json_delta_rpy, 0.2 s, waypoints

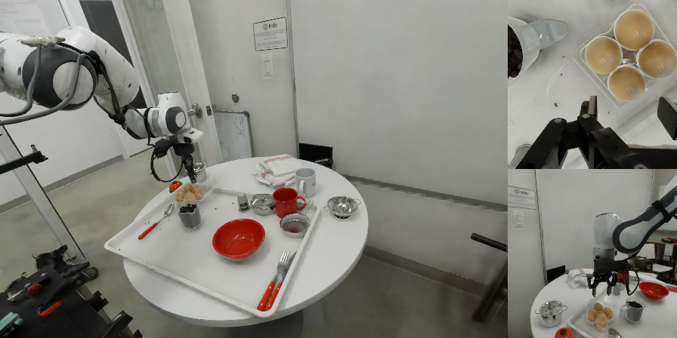R 693 203 122, -1 1 -100, 59 80 0, 58. Camera 139 -559 585, 70 55 -46, 56 -82 -14

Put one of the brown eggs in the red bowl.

{"arm": {"position": {"x": 8.9, "y": 7.0, "z": -30.1}, "rotation": {"roll": -0.5, "pitch": -0.3, "yaw": -3.5}, "grip": 0.68}}
